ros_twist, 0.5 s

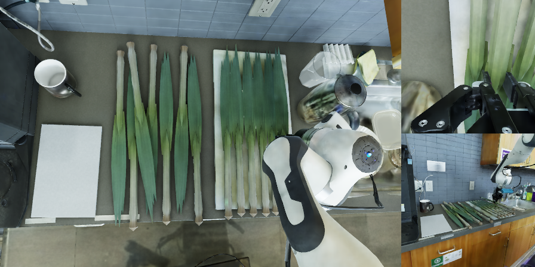R 562 -246 205, 25 -3 -97, 14 99 1, 23. Camera 489 141 998, 15 -16 -97, -16 -98 14

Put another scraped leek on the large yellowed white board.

twist: {linear: {x: 0.001, y: 0.001, z: 0.001}, angular: {x: 0.00, y: 0.00, z: 0.00}}
gripper: {position: 0.000}
